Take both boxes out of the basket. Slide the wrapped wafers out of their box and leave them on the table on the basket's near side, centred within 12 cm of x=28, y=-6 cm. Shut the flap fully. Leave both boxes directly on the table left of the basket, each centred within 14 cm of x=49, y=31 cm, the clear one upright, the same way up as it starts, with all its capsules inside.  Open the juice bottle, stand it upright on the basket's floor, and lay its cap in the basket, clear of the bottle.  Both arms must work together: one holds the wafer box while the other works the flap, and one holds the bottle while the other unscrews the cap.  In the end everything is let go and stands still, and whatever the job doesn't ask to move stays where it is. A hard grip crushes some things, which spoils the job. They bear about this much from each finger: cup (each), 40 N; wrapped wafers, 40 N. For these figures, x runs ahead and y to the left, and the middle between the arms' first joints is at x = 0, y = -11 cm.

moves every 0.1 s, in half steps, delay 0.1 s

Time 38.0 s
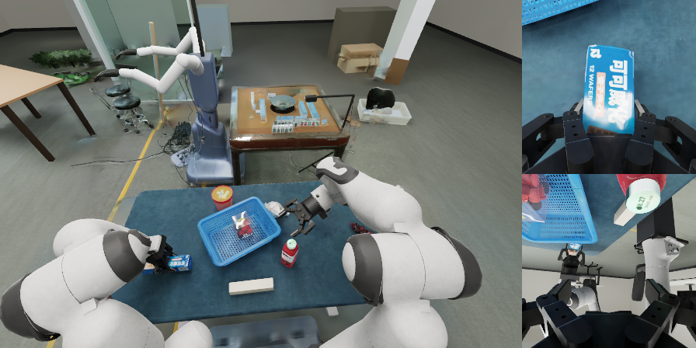C546 R520701367422548459549505413085e564607292 L399759352547588502509498400050e413613286

R596528541493474493500 L473532521
R603526544493472493500 L473530521
R590526538493478491500 L473526521
R588526536493480491500 L473522521
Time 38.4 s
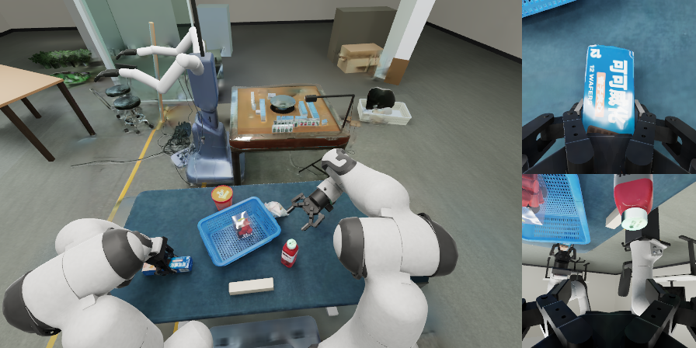C546 R530701373426545450557505418085e564612304 L399762352547588502509498400050e412615288

R581526531493480491500 L473516521
R577522526493480491500 L473512521
R572522523495482489500 L473512521
R564522520495484489500 L473510519
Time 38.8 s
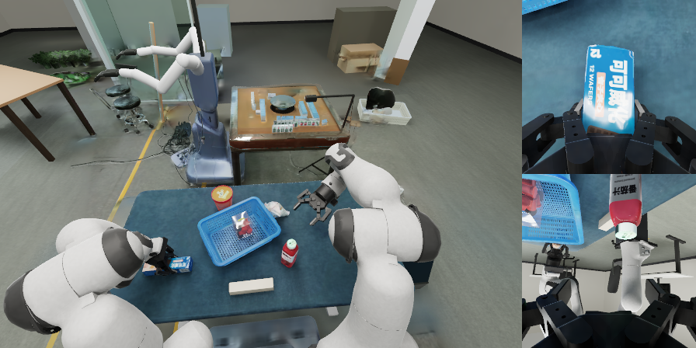C546 R537702377429543445563504423085e565617312 L399763352547588502509498400050e411615289

R558522516495488489500 L478510515
R547520508495490489500 L483510508
R546520506495492489500 L490506503
R544518504498492488500 L492504499
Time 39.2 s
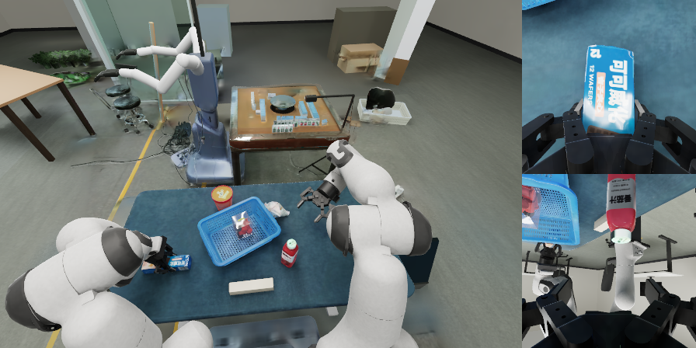C546 R542702381432542440567504426085e565622318 L396764355546589504510500400050e410617290

R546518502498492488500 L494502497
R546518502498492488500 L494502497
R544518502495492489500 L494502497
R540518499495494489500 L494502497
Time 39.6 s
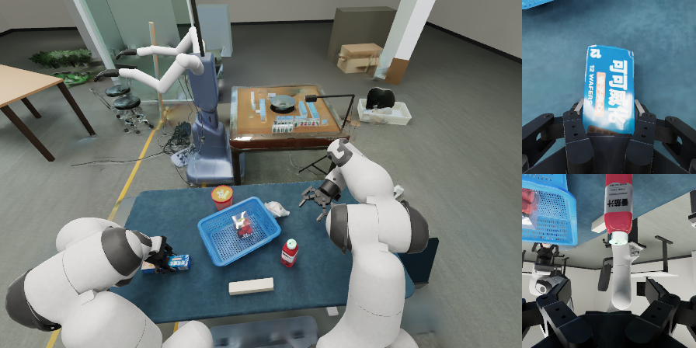C546 R545702382433542439569504428085e566624320 L396764355546588504510500401050e409617290

R534518498497494490500 L496502498
R531518496498496488500 L496502498
R529518494498496488500 L496502498
R527516491498496488500 L497502496
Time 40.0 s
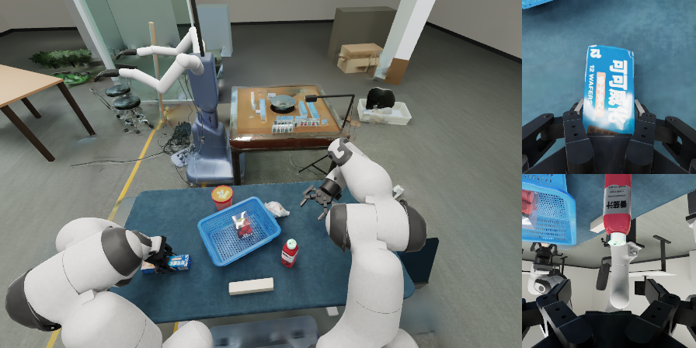C546 R546702383434542438570504429085e566625322 L396764355546588504510500401050e409617290

R527516491498496488500 L497502496
R523514495497498490500 L497502496
R514510498499500494500 L497502496
R508508501 L499502496
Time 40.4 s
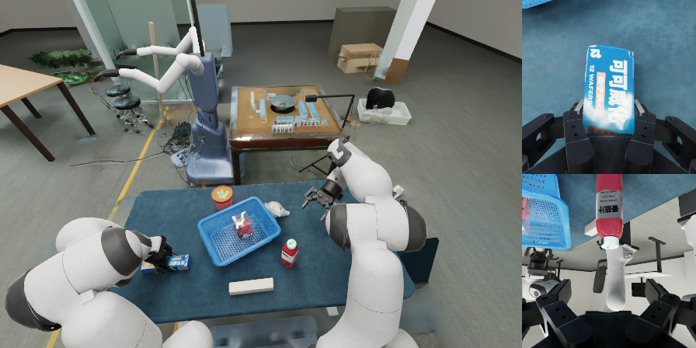C546 R549704382437544436571501430085e566625322 L396764355546589505510500401050e409617290

R504504502 L499502496
L499502496
L499502496
L499502496
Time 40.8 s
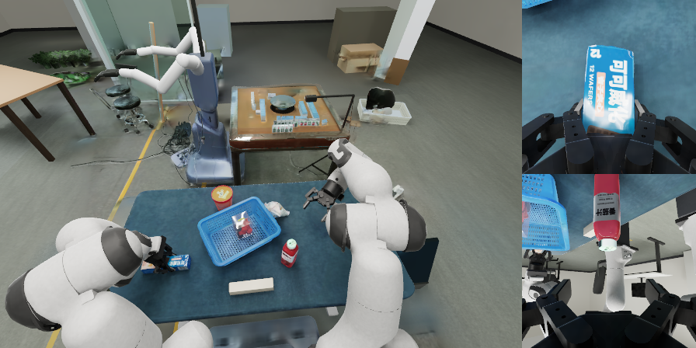C546 R550704382437544436571500430085e567626322 L396764355546589505510500401050e409617290

L499502496
L499502496
L499502496500502500535
L499502496500502500535
L499502496500502500535
L500498498500500500528
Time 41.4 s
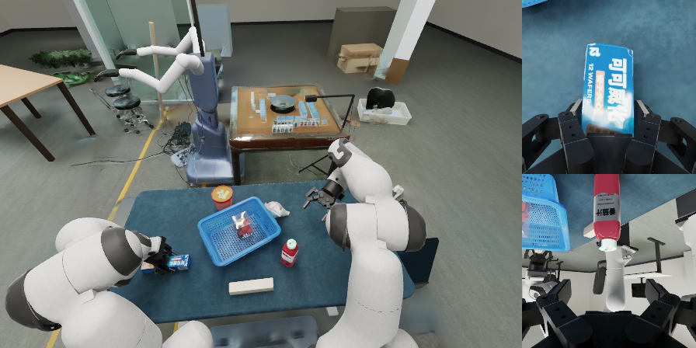C546 R550704382437544436571500430085e567626322 L395764355546589505510500400061e409617290

L504480501500500500520
L506464503500500502512
L506428501500502502500
L508396499500504502500
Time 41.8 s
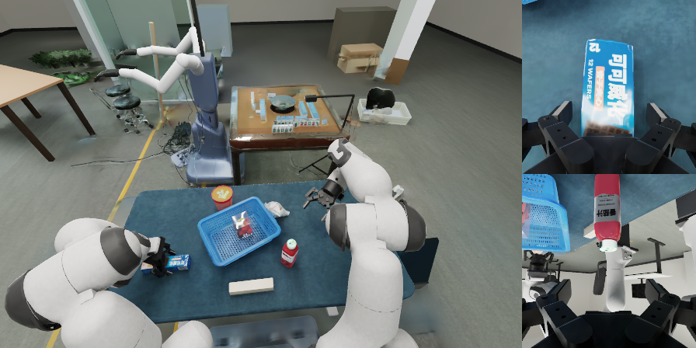C546 R549704382437545436571500430085e566626322 L394764355546589505510501400085e409617290

L511356495503518504500
L511332489509532509500
L520328488512542514500
L530336490514546516500
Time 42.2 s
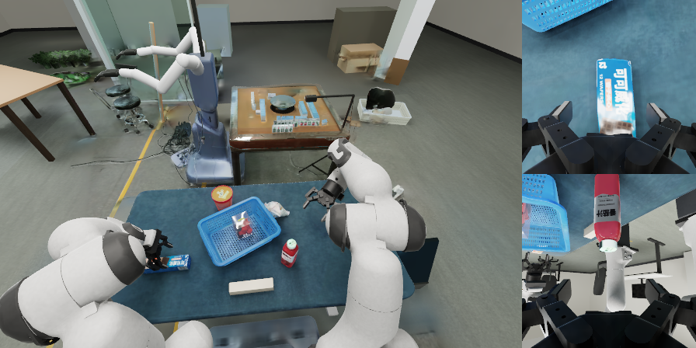C546 R550704382437545436571500430085e566626322 L393748358545589505501505400085e416611283

L555374499514548516500
L574408507512548516500
L572446503506538513500
L582474505504534513500
